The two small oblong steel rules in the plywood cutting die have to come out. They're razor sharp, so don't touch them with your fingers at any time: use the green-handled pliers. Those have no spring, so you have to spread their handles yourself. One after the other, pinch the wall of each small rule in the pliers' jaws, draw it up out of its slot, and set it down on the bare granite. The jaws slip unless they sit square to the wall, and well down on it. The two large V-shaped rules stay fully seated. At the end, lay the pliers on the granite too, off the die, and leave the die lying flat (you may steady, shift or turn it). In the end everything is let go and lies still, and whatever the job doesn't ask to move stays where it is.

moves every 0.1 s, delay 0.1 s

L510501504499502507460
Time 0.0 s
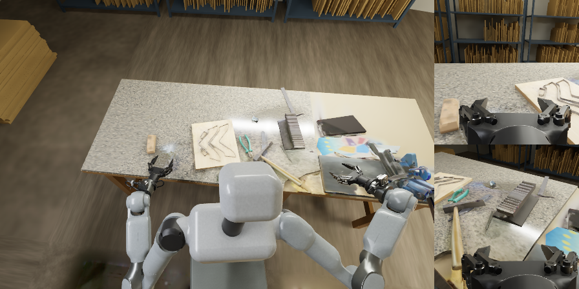C560 R644773372457556571585498552090e626753246 L421774392525526594597496476089e407783239

L520501508497504514460
L543500515495510526460e434463532
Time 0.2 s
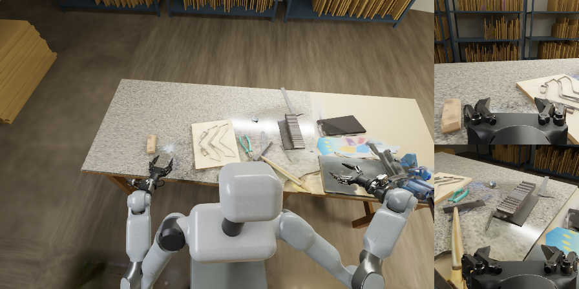C560 R644773372457556571585498552090e626753246 L424775393523530592596505474060e401780243

L556501521494514535474e398424563
L568504522492520539485
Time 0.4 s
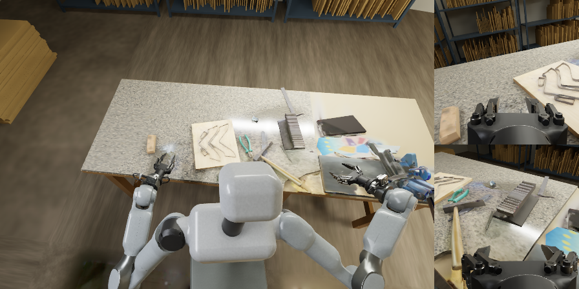C560 R644773372457556571585498552090e626753246 L433774398522539590590527466040e384766255

L567508521491521539494
L563510522491523541500e491255671
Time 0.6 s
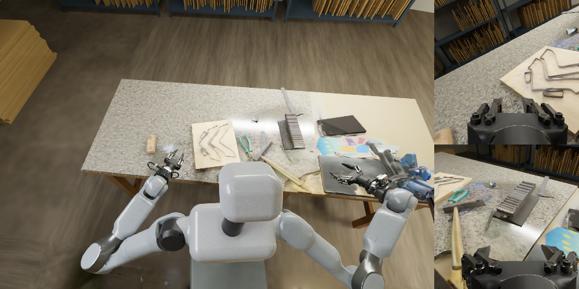C560 R644773372457556571585498552090e626753246 L447774402526546585578542454034e368739275

L562517525489525547500e553272674
L572520531489531551500e601308667
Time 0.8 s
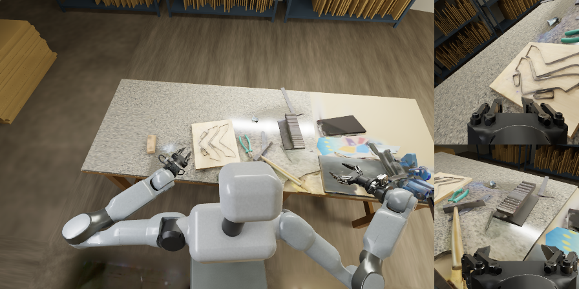C560 R644773372457556571585498552090e626753246 L453776404524555580563554444034e368708297

L588520535489538552500e636347650
L596521535488542549500e654387622
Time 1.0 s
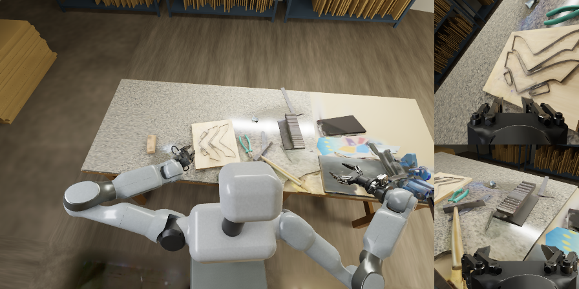C560 R644773372457556571585498552090e626753246 L463779409521566572535564431034e384682319

L595522534488543544500e657423590
L586520535490542537500e636461562
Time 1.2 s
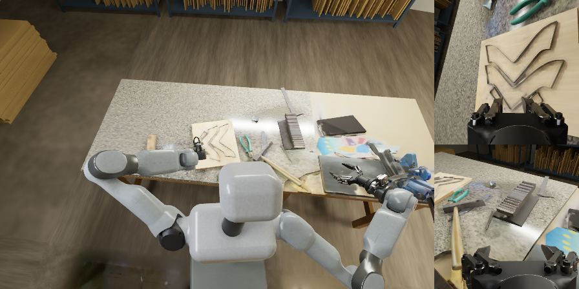C560 R644773372457556571585498552090e626753246 L481784413519579559493561421034e411666336

L570516535491537530500e600494543
L559517534491534524500
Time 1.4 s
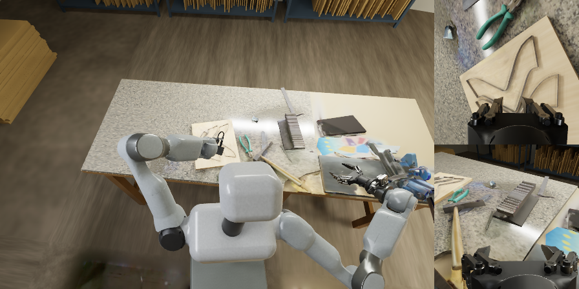C560 R644773372457556571585498552090e626753246 L496789418515587548457549424034e435662346

L561517533490535520500
L558518532490535517500e520562551
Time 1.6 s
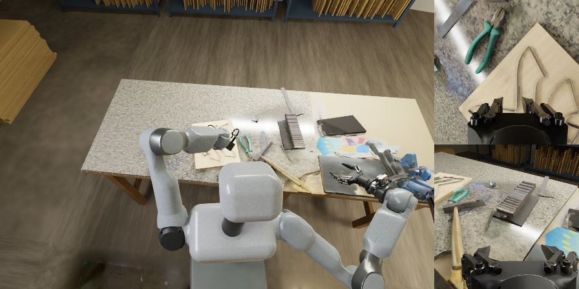C560 R644773372457556571585498552090e626753246 L508793423511592537431534436034e446668354

L560519532489534514500e500595559
L549516524491525508500
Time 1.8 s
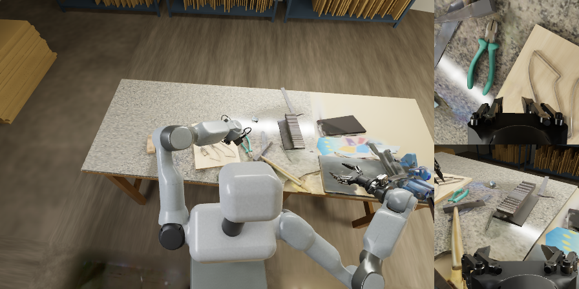C560 R644773372457556571585498552090e626753246 L519797428507596527412519456034e449683364

L537511518493516503500
L519504509497508501500e500547514
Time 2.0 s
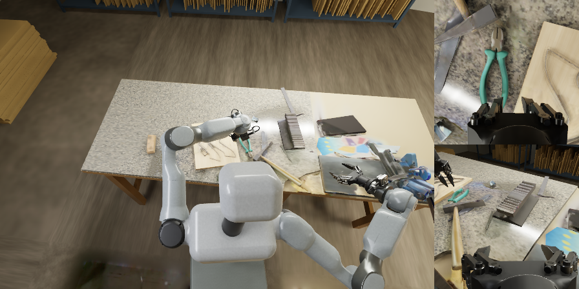C560 R644773372457556571585498552090e626753246 L526799432506597522406513467034e449699371

L510503502498501497500
hold
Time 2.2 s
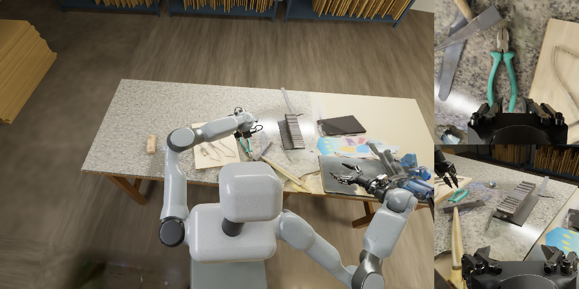C560 R644773372457556571585498552090e626753246 L528800432508598520406514468034e449705373

hold
hold
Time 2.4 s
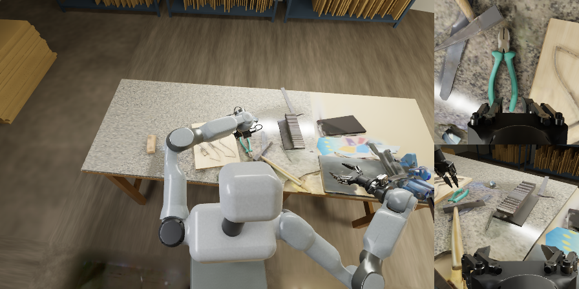C560 R644773372457556571585498552090e626753246 L528800432508598520406514468034e449705373

hold
R492498502501498498460 L500507501500500500493
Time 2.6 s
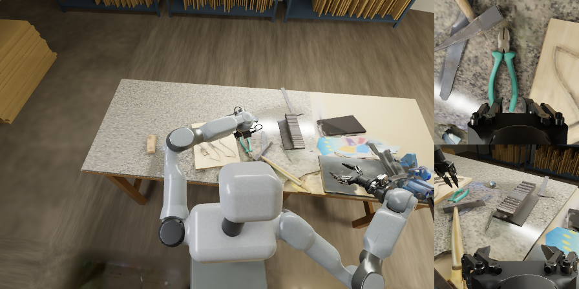C560 R644773372457556571585498552090e626753246 L528800432508598520406514468034e449705373

R485496503502497497460 L499514502500500500493
R469493507504492493460e500485491 L498519502500500500495
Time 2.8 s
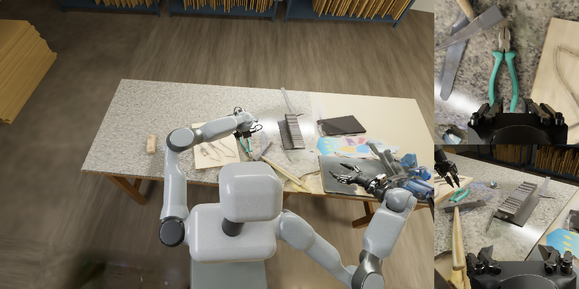C560 R642773373457556571584496554061e626753245 L528802433509597521406515468029e449706373

R457490509506489489478e501481490 L498520501e496522504
R447491508506485485489 L499516500e495523503
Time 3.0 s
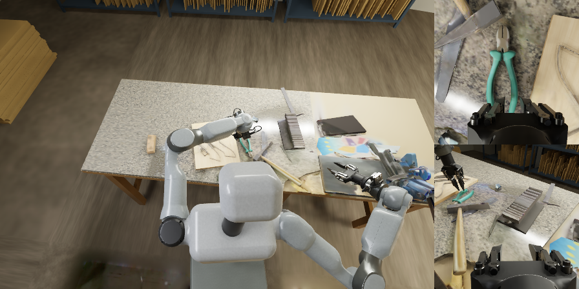C560 R634770375456556570579487560042e626751244 L528806433508597521406515469028e448710374

R443489510508483484500 L501512498
R443488511509482484500 L501504500500499500472
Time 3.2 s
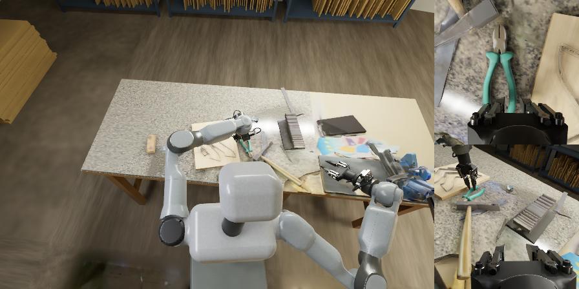C560 R623769377455557568570475567039e626749243 L528809433508598520406515469028e448713374

R441487512510482483500e507489505 L500502501500499500472
R441487513512481483500e509487507 L500501500500500500482e496511501
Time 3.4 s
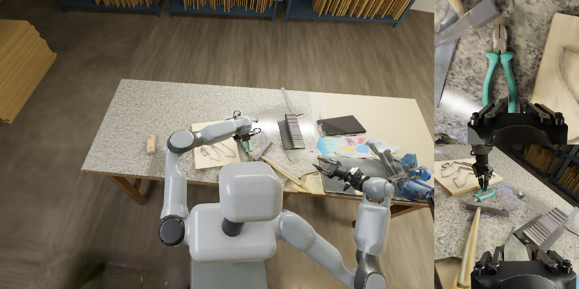C560 R612765380453558567558462573039e627748244 L528809433508598521406515468015e448714374

R441491511511480482500 L500501500500500500486e495513501
R442492511511480483500 L500501499500500499486
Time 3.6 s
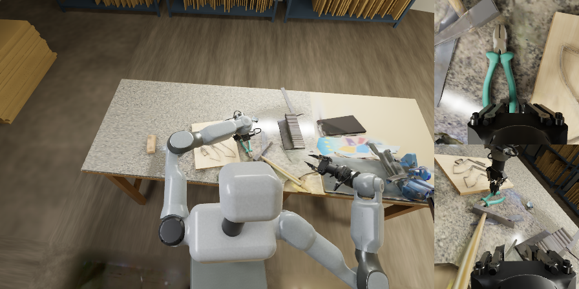C560 R601764383452559565542450576039e629746246 L528809433508597521406515468015e447716374

R440490511512479483500 L500501499500500500486
R440491512513479483500 L499491500502500501490
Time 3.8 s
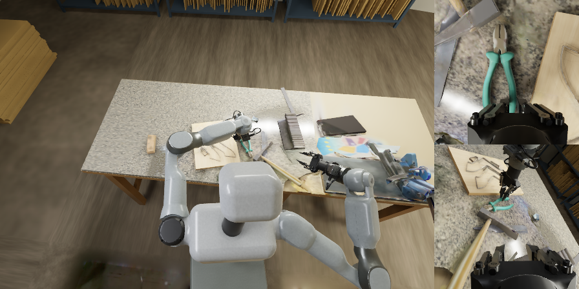C560 R590762385450560563524440576039e632745250 L528809433509597521406515468015e447716374

R440491512513479482500 L499482500504500501490
R440492511513478482500 L497459504511502501490e484483496
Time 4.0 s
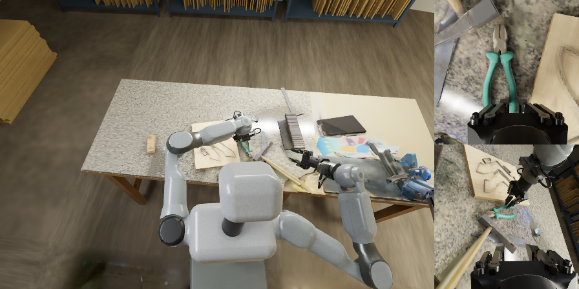C560 R580760388449561561506431572039e635743256 L528807432508597523406515468015e446714374

R439493511514477483500 L494442506516504501490e477472493
R439495511514477483500 L489445504520510500490
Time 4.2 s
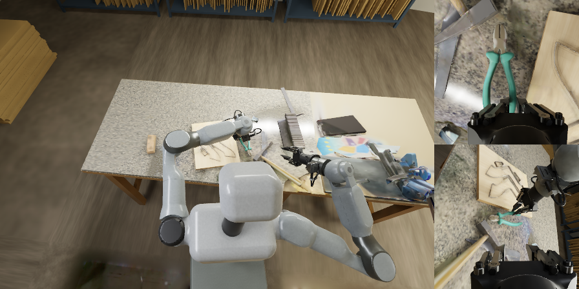C560 R568759391448561560486425565039e639741264 L525796434507594533406517471015e441709373

R439496510514477483500 L481458503523516501490
R438496510515476483500 L472472499523517500490
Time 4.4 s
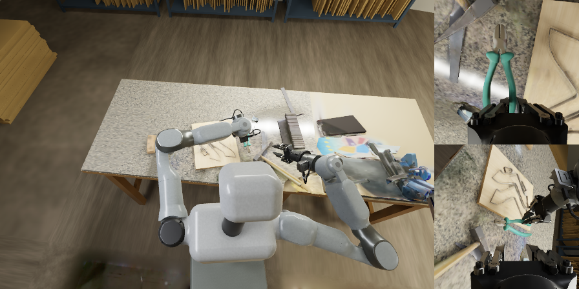C560 R557758394447562558468422554039e642737273 L522787436511587547403521485015e433704370

R438497509515476483500 L473476495523518499490
R438499509515476483500 L472478491522518497490
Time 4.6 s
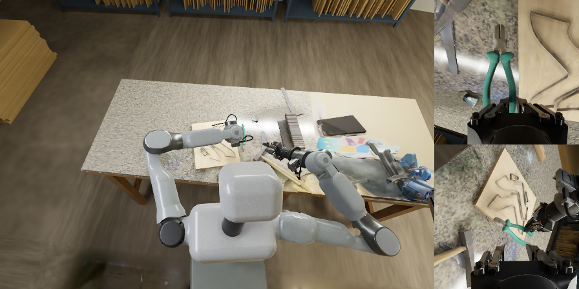C560 R546757397445562556451422538039e644732285 L516782437519578559403523500015e421701366

R438501508515475483500 L472479488522518496490
R438502508515475483500 L468480487522518494490
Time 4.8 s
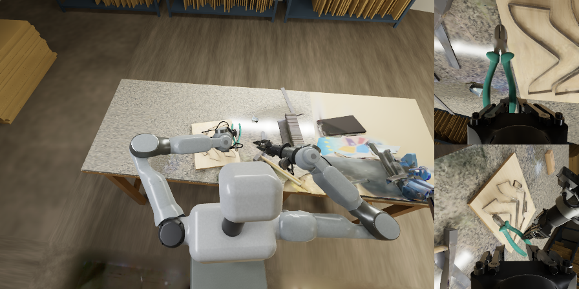C560 R535756399444563554436426520039e645727297 L510778436529567568404525516015e408700359

R439502509516475483500 L467482484521518493490
R439503509516475484500 L462484483520517492490
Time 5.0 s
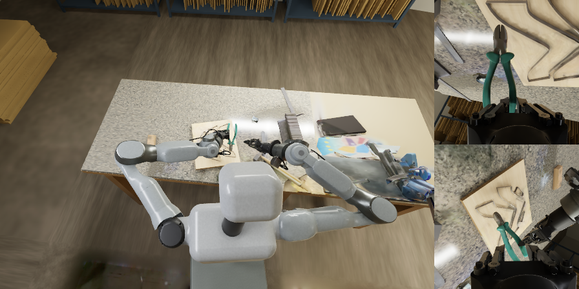C560 R524756402443563552426433500039e643722311 L503775433542555573409526533015e395703350

R439504509516475484500 L461484483520517490490
R440505509517475484500 L456485485520516488490
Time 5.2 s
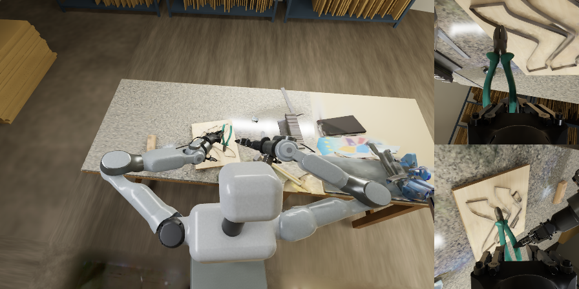C560 R513757405442564550420443480039e639717324 L496771430556540573417526549015e383707338

R439505509517475485500 L453488486519515487490
R442505508516476486500 L451492489517513488490
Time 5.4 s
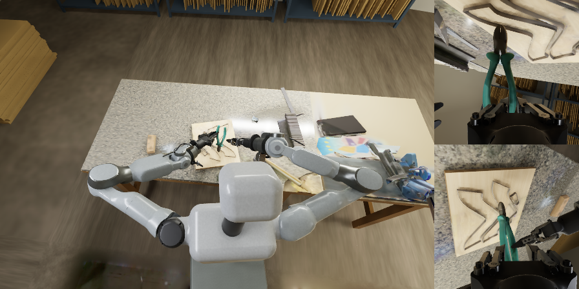C560 R501757407440564548420456460039e632713336 L488769426568525569427527563015e374713326

R445505508516477486500 L451493493515512489490
R459504505511483490500 L463495497511508492490
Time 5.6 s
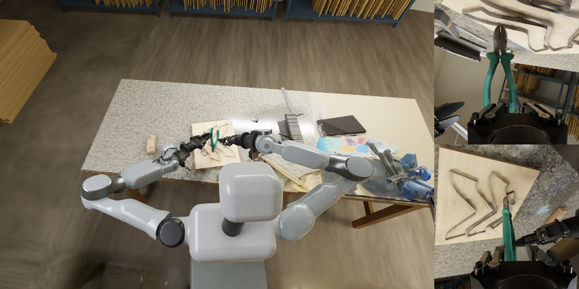C560 R491757410439565546424470443039e626710345 L479767423577511563437527573015e370717319

R471504502507489494500 L472497501508504495490
R486502502504495497500 L488497500504502498490
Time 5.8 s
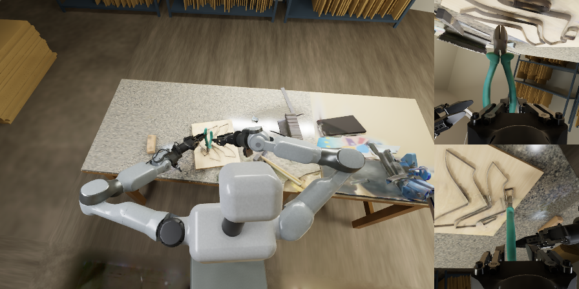C560 R485758411439565545428477435039e621708350 L474767423580505560441526576015e369719316

R494502499 L493497503
L499495502
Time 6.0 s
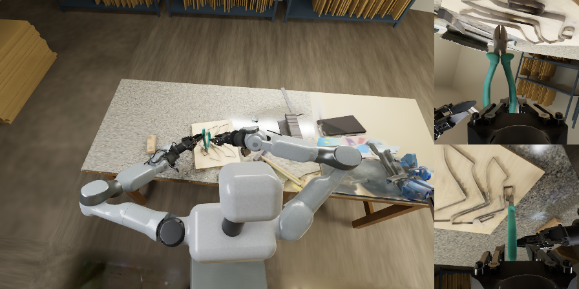C560 R484758410439565544428478434039e620708351 L472768423579505561440526576015e369720316

L500494502
L500495501
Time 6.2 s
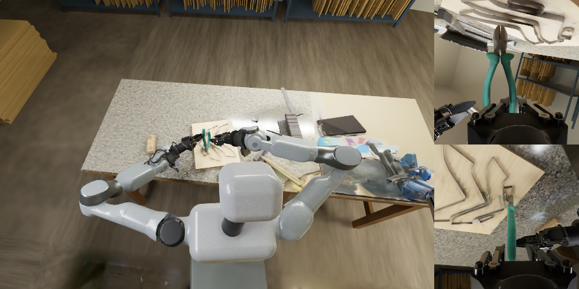C560 R484758410439565544428478434039e620708351 L472768423579505561440526576015e369720316

L500495501
L500496501
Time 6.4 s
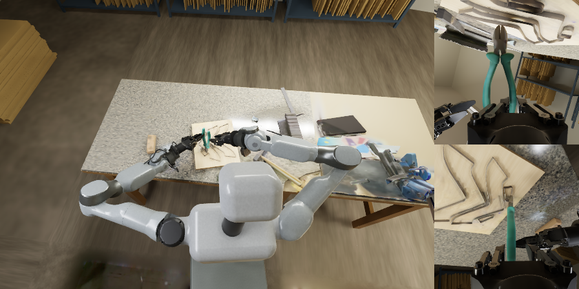C560 R484758410439565544428478434039e620708352 L472767424579504561440525576015e369720315

L500498500
hold
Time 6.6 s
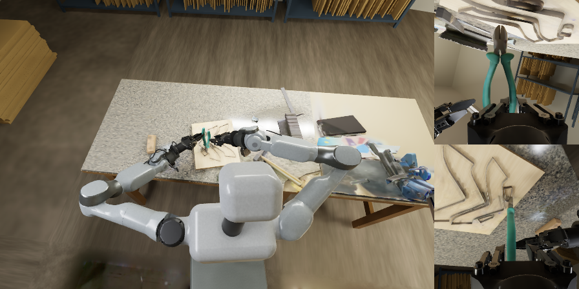C560 R484758410439565544428478434039e620708352 L472767424579504561440525576015e369720315

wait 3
R498504506499500501500
R495507512
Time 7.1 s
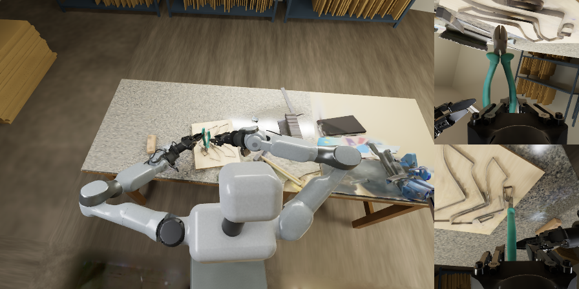C560 R484758411438565544429478434039e619708352 L472767424579504561440525576015e369720315

R491513512
R486515509
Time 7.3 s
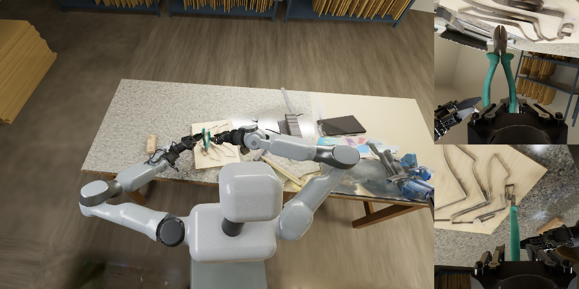C560 R482760414438565545428477434039e618709354 L472767424579504561440525576015e369720315

R487513505499500500494
R490510504499500500494
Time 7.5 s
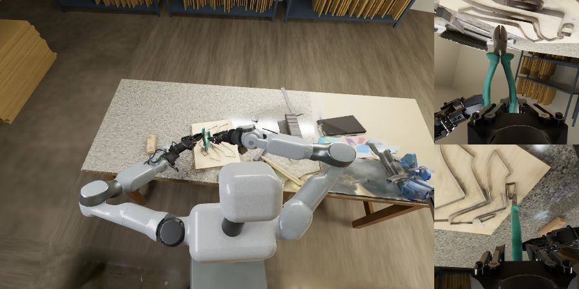C560 R480763416438565544428477434037e616709356 L472767424579504561440525576015e369720315

R494505502500500500464e495495503
R497503501500500500466e497494501
